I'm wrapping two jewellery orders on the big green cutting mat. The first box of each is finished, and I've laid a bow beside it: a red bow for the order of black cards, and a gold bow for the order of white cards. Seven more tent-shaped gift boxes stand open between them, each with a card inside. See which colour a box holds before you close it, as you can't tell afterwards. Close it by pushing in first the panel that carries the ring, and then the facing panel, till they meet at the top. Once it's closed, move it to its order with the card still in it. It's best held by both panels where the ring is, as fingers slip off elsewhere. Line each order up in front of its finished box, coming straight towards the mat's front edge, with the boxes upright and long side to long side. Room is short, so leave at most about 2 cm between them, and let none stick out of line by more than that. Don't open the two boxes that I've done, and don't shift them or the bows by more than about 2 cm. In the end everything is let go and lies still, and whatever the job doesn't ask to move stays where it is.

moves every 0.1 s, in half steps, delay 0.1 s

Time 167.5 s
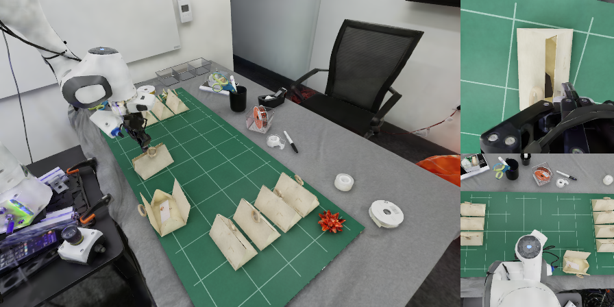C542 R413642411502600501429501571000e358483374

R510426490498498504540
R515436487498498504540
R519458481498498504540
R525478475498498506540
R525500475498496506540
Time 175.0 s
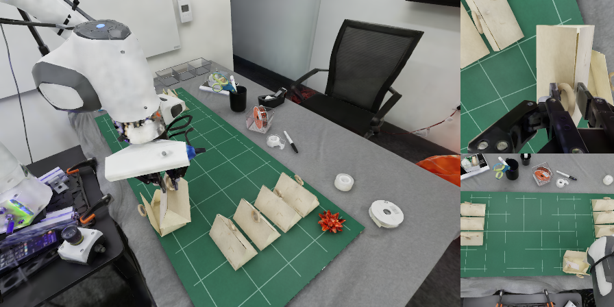C542 R456614340504600503402504479025e358482355

R580608385494444508490
R572620405494446506490
R563614430494456504490
R558604448494464502490
R551584466496476500490
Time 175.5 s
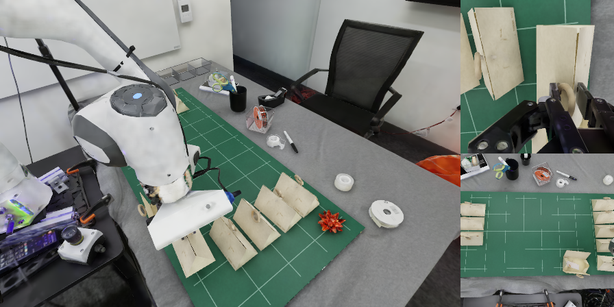C542 R466631321500600501414501450025e380492357

R547566480498484500490e561550474
R542548490498490498490e541536472
R536534493498494498490
R528522491
R522516491
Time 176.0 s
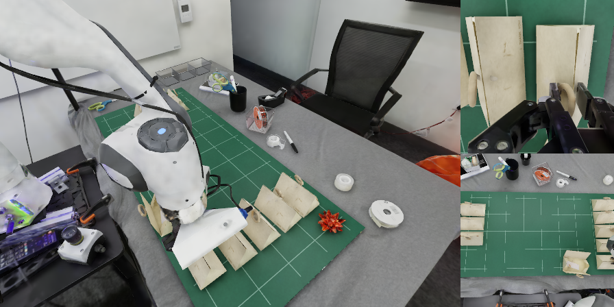C542 R470642320500600502417501444025e390499354

R520512491
R516508491e511510484
R516508489e509510484
R514506489
R513504486
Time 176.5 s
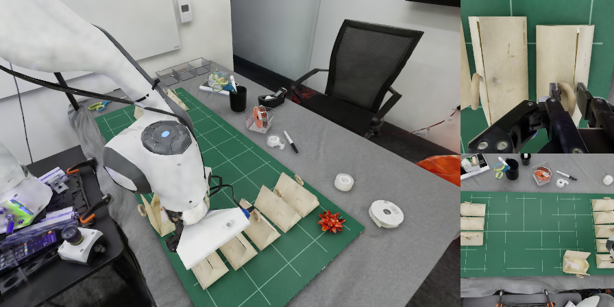C542 R471644320500600502418501442025e391500353

R512504492
R510506496
R506506498
R502504500
hold
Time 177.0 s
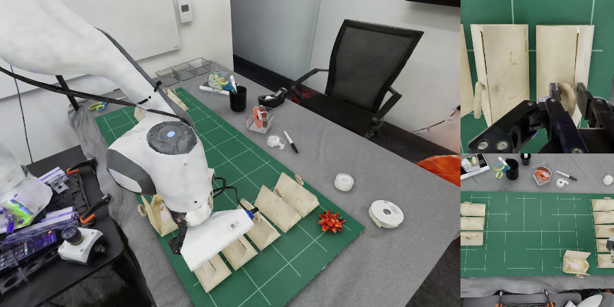C542 R473644319500600500418500442025e391501352

hold
hold
R498500498500500500521
R498500498500500500521
R498484498500500500521
